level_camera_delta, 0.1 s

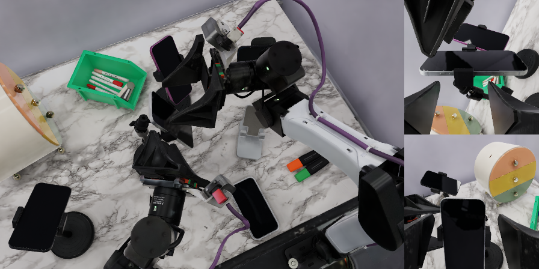R -50 540 265, -97 -12 -20, -22 26 94, 90. L -64 585 192, 19 -1 98, 48 87 -9, 64. Camera 853, 1 94 34, 100 -1 0

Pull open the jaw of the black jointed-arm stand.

R500500500500500500501 L504496506502501498499
